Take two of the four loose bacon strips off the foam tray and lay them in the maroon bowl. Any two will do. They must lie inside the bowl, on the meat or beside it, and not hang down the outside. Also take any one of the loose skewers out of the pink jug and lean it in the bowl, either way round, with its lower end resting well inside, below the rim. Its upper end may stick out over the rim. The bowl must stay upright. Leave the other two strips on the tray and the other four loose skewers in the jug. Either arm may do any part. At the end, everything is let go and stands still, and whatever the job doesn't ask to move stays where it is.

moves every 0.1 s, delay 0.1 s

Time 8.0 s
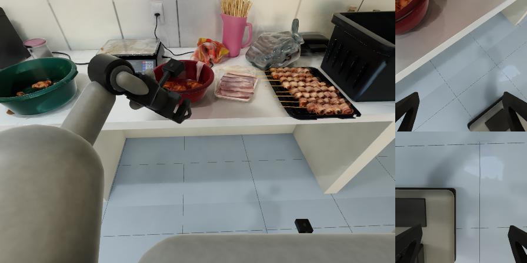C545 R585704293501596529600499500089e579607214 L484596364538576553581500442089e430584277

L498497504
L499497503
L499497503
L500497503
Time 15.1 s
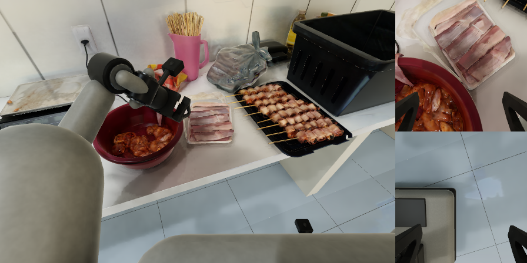C544 R587699296501596529600499501089e582601217 L485590367537576554582501443089e432577279

hold
hold
hold
L509507501498507502463
L518515503496513503463
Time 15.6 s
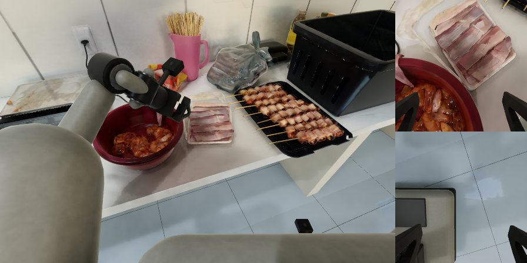C544 R587699296501596529600499501089e582601217 L488592367539577551580499440075e431574281

L518516505495516505478
L515512508497515506500e492454517
L518511506497516505500e499460518
L517510507497516505500
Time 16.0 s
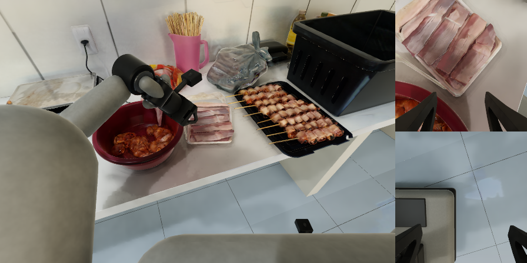C544 R587699296501596529600499501089e582601217 L495600368544582537566498425051e428562285

L519511508498516505500
L523511507498517505500
L525512505498517505500
L524511506498516505500
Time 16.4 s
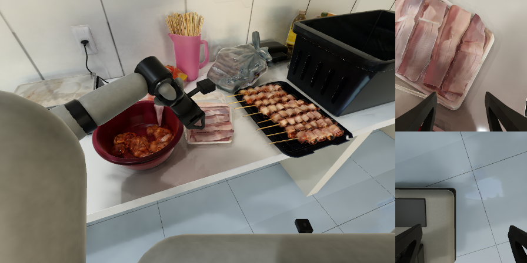C544 R587699296501596529600499501089e582601217 L502608370543587523548499412051e432553292

L516503504499510503500
L514503504499509503500
L514506504499511503500
L516509502499510503500
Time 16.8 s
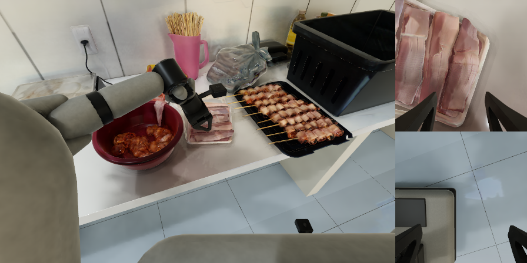C544 R587699296501596529600499501089e582601217 L508613372541590513532500405051e439550298

L512503500499506501500
L509501501499505501500
L507502502500506502500
L508504501500506502500
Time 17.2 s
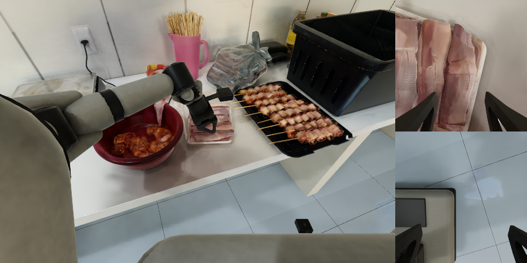C544 R587699296501596529600499501089e582601217 L512616372539591510524500403051e443549300

L509502500499506502500
L507502500499505502500
L507501501500505501500
L507502501499505501500
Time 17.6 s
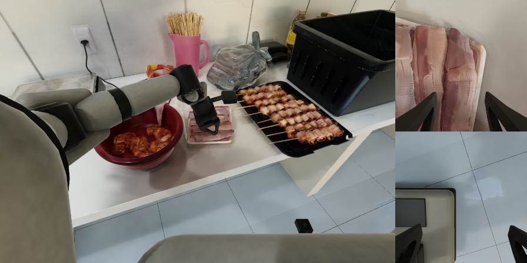C544 R587699296501596529600499501089e582601217 L514617373538592507519500402051e446549302

L504502500499503501500
L503499499
L502498499
L501498500
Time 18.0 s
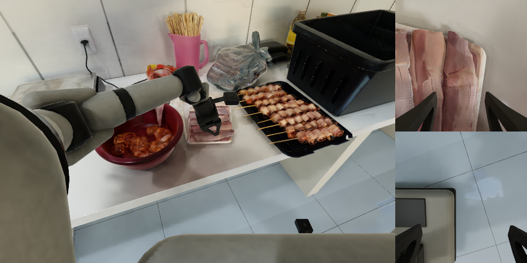C544 R587699296501596529600499501089e582601217 L515618373537593506516500401051e447549303

L501498500
L501498499
L501498499
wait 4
L502502499
L503504498
L504506497
L502505498
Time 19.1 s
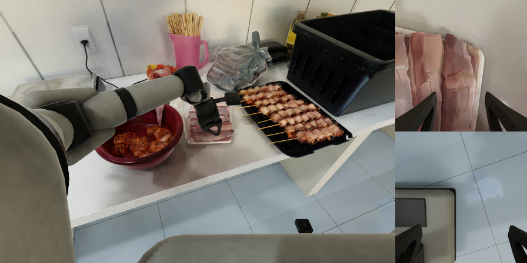C544 R587699296501596529600499501089e582601217 L517619372537593505515499401051e448549303

L500506500
L499509500
L500509500
L499510500
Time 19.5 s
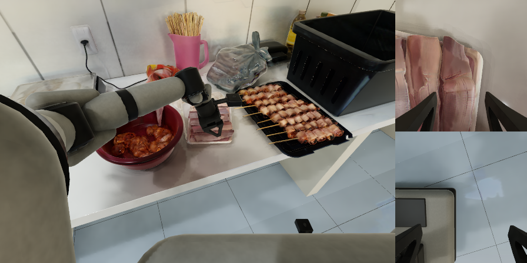C544 R587699296501596529600499501089e582601217 L517620372537593505514500401051e448549303

L499510501
L499510500
L499510500
L500510500
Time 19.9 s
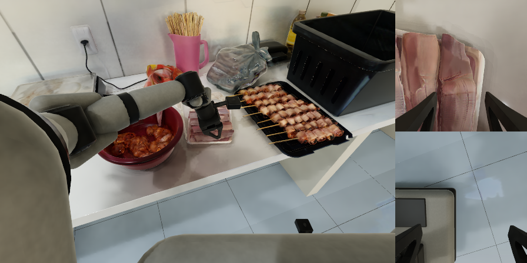C544 R587699296501596529600499501089e582601217 L517622372537593505514500401051e448551303

L500509500
L499510500
L499511501
L499510501
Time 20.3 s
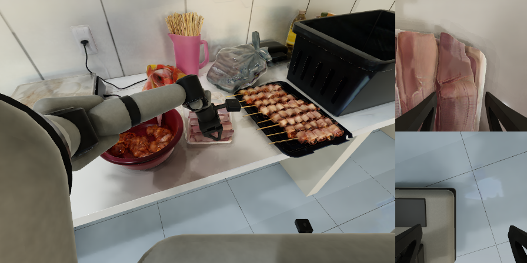C544 R587699296501596529600499501089e582601217 L517625372537593505514500401051e449552303

L499510500
L499510500
L499510500
L499511500
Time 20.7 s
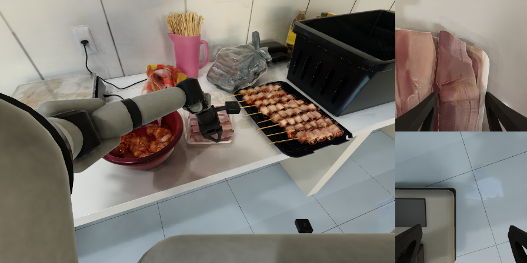C544 R587699296501596529600499501089e582601217 L517627372538593505514500401051e450553303

L500500500500500500500
L500500500
hold
L499502499
L500503499
L500505499
L500504500500500500495
L499503500500500500495
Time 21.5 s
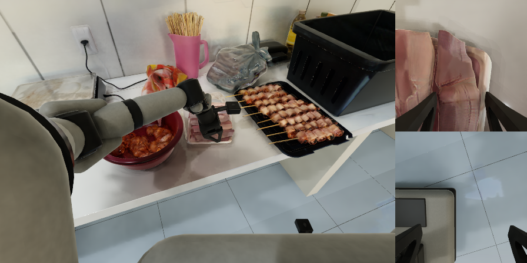C544 R587699296501596529600499501089e582601217 L518627373538593505514500401051e450553303

L499503499500499500492
L499503498499499500492
L499503498499499500492
L499503499500499500492
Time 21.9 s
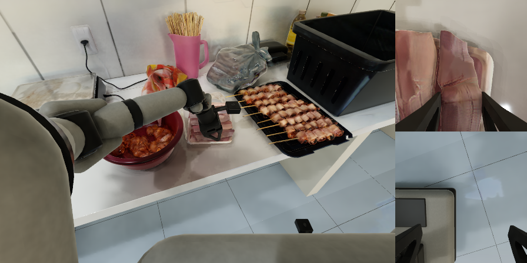C544 R587699296501596529600499501089e582601217 L518627373537592506513501401041e450553303

L499503498499500500492
L499503499499500500492
L498504499499499500492
L497503499499499500495
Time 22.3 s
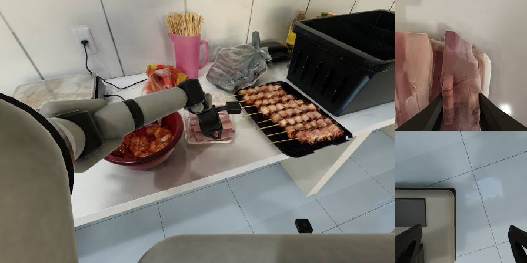C544 R587699296501596529600499501089e582601217 L518627373538592506513501401034e450553303

L497503499499499500495
L498480499500499497506
L499457499501499493500
L496441502502499491500
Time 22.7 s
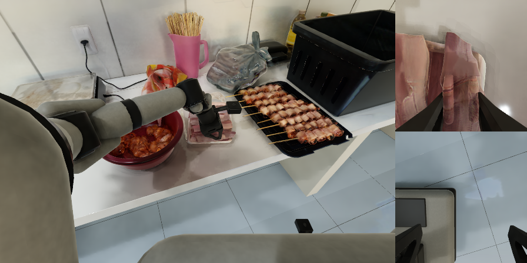C544 R587699296501596529600499501089e582601217 L519623370542590504512499401034e447551302

L491434508503498492500
L484437506503497492500
L480442502502496492500
L471446501502494492500
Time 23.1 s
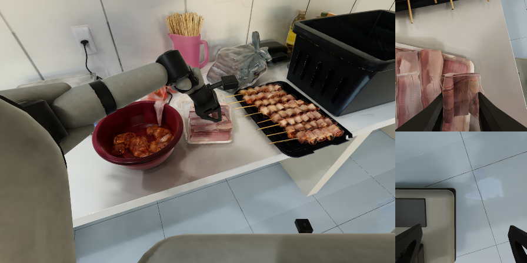C544 R587699296501596529600499501089e582601217 L515599372554584508516500401034e438544297

L468446501502493492500
L478467502502495496500
L490489502
L501497499
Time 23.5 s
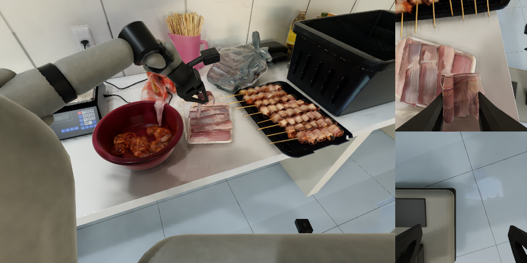C544 R587699296501596529600499501089e582601217 L506586372558580514522501402034e430539292

L502496500
L502496500
L502496500
L501497500
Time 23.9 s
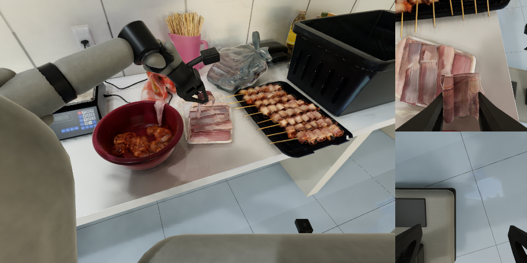C544 R587699296501596529600499501089e582601217 L506586372558580514522501402034e430539292

L501498500
hold
L486497506500496500500
L472497512500492500500
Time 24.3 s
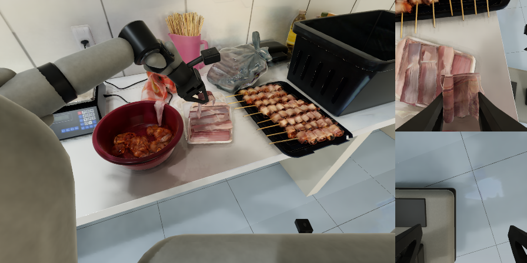C544 R587699296501596529600499501089e582601217 L507586372559580514522500403034e430539292

L462496517500490500500
L470497514500492500500
L473499511500492500500
L469498513500491500500
